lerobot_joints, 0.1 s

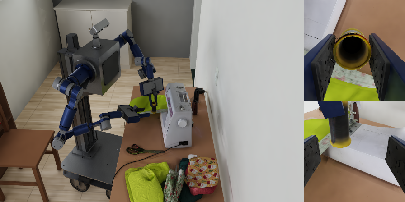R joints -107 66 72 -133 50 40 -33, 351 -66 182, 59 75 -29, 79 -62 1, 62. L joints -132 -112 153 -95 -26 118 -40, 382 14 203, 16 -13 -98, -65 -76 -1, 30. Camera 907 -1476 1309, -28 78 -56, 94 34 0
{"right_j1.pos": -107.1, "right_j2.pos": 66.1, "right_j3.pos": 71.9, "right_j4.pos": -132.5, "right_j5.pos": 49.7, "right_j6.pos": 39.9, "right_j7.pos": -33.2, "right_grip.pos": 72, "left_j1.pos": -131.5, "left_j2.pos": -111.5, "left_j3.pos": 153.4, "left_j4.pos": -95.2, "left_j5.pos": -26.0, "left_j6.pos": 118.3, "left_j7.pos": -39.9, "left_grip.pos": 34}

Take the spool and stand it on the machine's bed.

{"right_j1.pos": -107.1, "right_j2.pos": 66.1, "right_j3.pos": 71.9, "right_j4.pos": -132.5, "right_j5.pos": 49.7, "right_j6.pos": 39.9, "right_j7.pos": -33.2, "right_grip.pos": 72, "left_j1.pos": -130.7, "left_j2.pos": -114.8, "left_j3.pos": 151.5, "left_j4.pos": -91.7, "left_j5.pos": -22.7, "left_j6.pos": 118.1, "left_j7.pos": -36.0, "left_grip.pos": 12}
